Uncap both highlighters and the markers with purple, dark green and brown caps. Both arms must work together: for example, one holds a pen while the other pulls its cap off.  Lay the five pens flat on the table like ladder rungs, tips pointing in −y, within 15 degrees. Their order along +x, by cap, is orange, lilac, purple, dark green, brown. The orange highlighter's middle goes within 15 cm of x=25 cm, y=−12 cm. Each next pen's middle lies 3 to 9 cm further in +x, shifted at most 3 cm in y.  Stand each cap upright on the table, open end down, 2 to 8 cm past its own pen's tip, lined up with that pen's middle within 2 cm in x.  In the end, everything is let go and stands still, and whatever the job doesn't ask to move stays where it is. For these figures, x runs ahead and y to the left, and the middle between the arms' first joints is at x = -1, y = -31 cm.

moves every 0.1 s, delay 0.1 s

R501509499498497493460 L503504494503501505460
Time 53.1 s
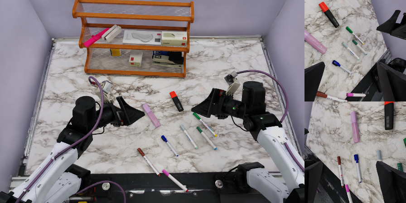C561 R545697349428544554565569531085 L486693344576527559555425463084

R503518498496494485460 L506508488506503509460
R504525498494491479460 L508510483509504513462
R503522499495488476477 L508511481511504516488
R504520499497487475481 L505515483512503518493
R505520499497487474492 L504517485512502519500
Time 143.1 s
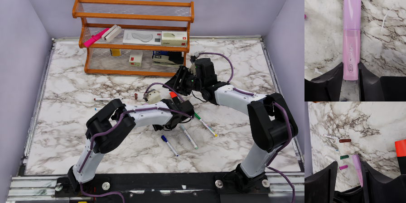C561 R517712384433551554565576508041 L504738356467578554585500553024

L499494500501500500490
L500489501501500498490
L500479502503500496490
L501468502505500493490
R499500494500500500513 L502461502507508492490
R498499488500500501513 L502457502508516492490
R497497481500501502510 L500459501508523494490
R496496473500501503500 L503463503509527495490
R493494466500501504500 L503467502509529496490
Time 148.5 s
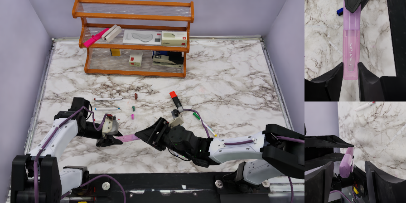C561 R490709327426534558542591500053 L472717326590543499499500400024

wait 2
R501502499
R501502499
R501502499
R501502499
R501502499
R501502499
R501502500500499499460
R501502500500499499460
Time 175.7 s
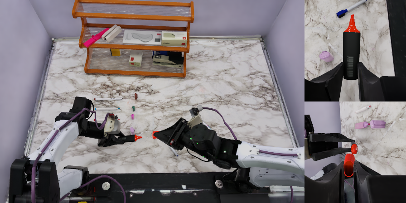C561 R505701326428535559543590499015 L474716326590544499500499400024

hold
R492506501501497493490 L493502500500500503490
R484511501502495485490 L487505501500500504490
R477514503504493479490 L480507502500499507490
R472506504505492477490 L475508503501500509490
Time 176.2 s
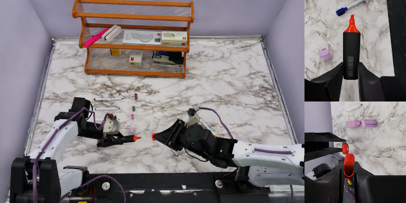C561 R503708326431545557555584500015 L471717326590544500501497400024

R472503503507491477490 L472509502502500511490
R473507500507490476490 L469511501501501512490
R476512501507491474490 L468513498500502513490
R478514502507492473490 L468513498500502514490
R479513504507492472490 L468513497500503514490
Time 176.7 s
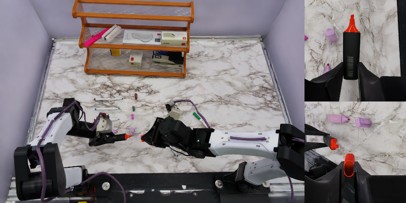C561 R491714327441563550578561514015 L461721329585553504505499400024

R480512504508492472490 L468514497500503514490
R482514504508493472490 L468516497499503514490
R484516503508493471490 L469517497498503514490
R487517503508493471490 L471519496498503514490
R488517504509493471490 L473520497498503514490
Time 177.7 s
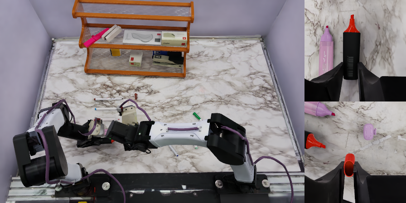C561 R479731328475584549593506536015 L447732330574567505505502400024

R502503504506499493490 L494515494497501506490
R499502504506500496490 L495514493496501505490
R497499503505501497490 L495511493496500504490
R496498503505501499490 L496510493496500504490
R495498503505501500490 L496510493496500504490
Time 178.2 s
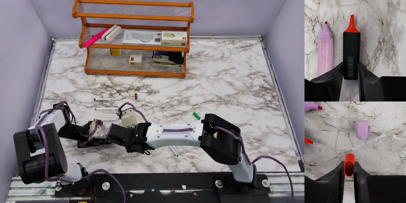C561 R480735328479585549593501537015 L447734330573568505504503400024

R495499503505501500490 L496511493495500504490
R495501503505501500490 L496511493495500504490
R496500502505501500490 L496509492495500504490
R497499502505501500490 L496507492496501504490
R498497502505501500490 L496506492495501504490
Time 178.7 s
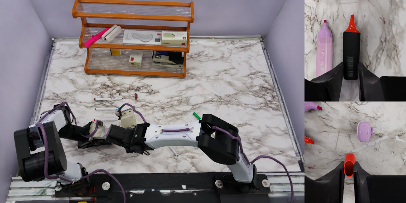C561 R479736329479584549593502538015 L447736330573568506505503400024

R498497502505501500490 L496506492495501504490
R499497502504501499490 L496506492495501504490
R500497501504501499490 L497504493496500504490
R500497501504501499490 L498503494497500502490
R500498501503501499490 L499502495
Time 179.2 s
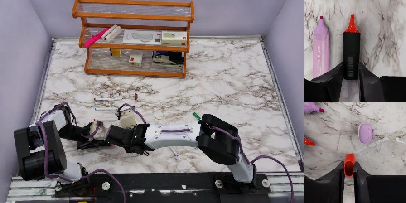C561 R479736329478583551593501538015 L446737329571571503504500400024

L500500498
hold
L501499499
R499498500
R499498500
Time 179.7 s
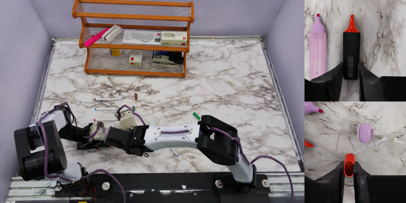C561 R479736329480582553593499538015 L446737328570571503504499400024

R499498500
R498498500
R498498500
R498498500
hold
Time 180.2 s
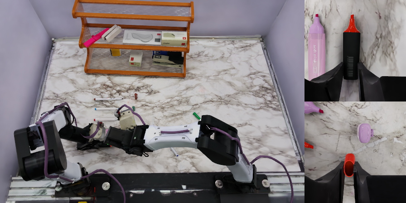C561 R479735329480582553593499537015 L446737328570571502504499400024

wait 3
R500502500 L501501501
R500504500 L501503501
R500504500499500500531 L501503501501500500521
R500504500499500500531 L501503501501500500521
R500503500500500501528 L500502502501500500520
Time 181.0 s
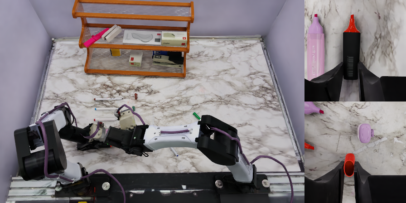C561 R479736329480582553593499537043 L446738328571571502504498400042

R500502500 L500501503
L500501503
L500501503
R501502499 L499501503
R500497501 L500496504503500501500
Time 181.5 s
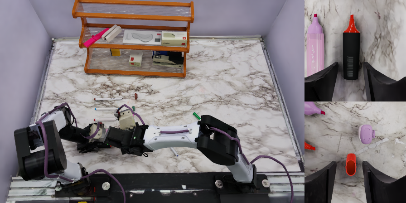C561 R478735329479582553593500537045 L446738328570571502504499400044

R499492503500500502500 L501490504505500501500
R499481503500500504500 L501479504502500501500
R498470504501500506500 L501470504500500500500
R498459503501500506500 L501462502
R499450503501500506500 L501459501497499499500
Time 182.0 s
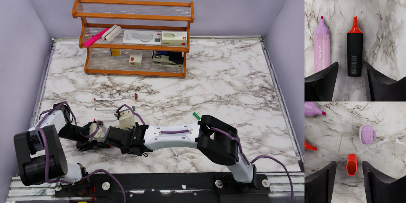C561 R478733329477581554593502537045 L445732330570572504504502400044

R506447504500500504500 L502457496497499499500
R511448507500500503500 L503456494497499499500
R521455509 L503456493497499499500
R529462512 L503456493497499499500
R536472514 L503456493497500499500
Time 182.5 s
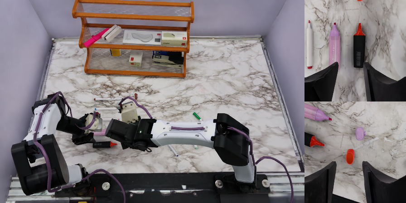C561 R482718332474579555593506535045 L445717331570572504504502400044

R542483512 L503456493497500499500
R531491507499497498500 L503467493
R525493506499496499500 L503470492
R520492506500496500500 L503473492
R522493505500496500500 L502471494
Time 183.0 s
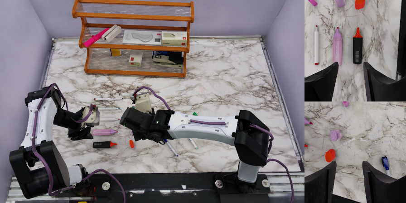C561 R494717336477581554594504535045 L445707331570571502504499400044

R515490505500497502500 L501476495
R511489506501497502500 L502483495
R509491505500497502500 L502489495
R511493504500497501500 L502491497
R511493504500497501500 L501491498
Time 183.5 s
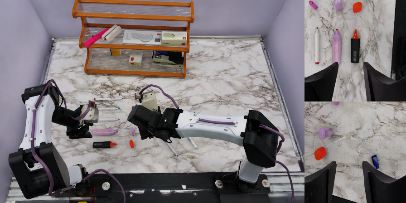C561 R498716337477581554594504535045 L446704330571571501504498400044

R510492504500497502500 L501491499
R509491503501497502500 L500492499
R509491503501497502500 L500495499
R507492502501497502500 L500498499
R504492502500497502500
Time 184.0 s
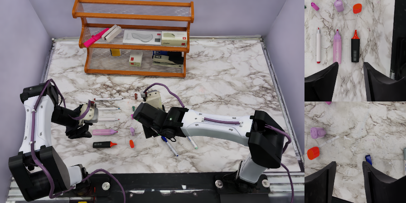C561 R502716338476580554593504535045 L446702329570571502504499400044

R502493502500497502500
R501493501
R501494501
R501494500
R501494501
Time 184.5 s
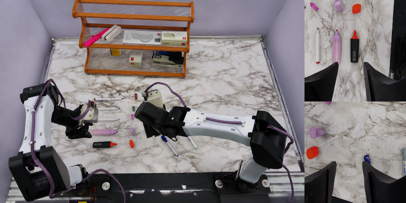C561 R502715339475580554593505536045 L446702329570571502504499400044

R500495501
hold
hold
hold
hold
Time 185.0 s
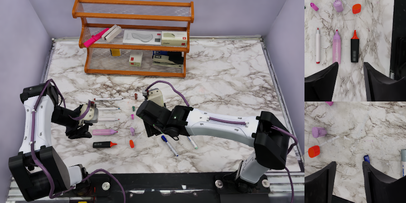C561 R502714339473580554592506538045 L446702329570571502504499400044

hold
hold
hold
hold
hold
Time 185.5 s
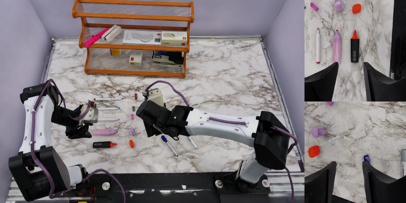C561 R502714339473580554592506538045 L446702329570571502504499400044

hold
hold
hold
hold
hold
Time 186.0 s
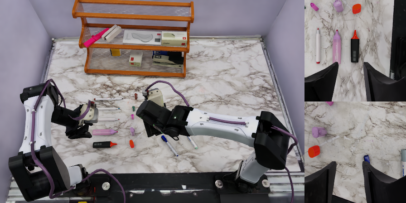C561 R502714339473580554592506538045 L446702329570571502504499400044

done
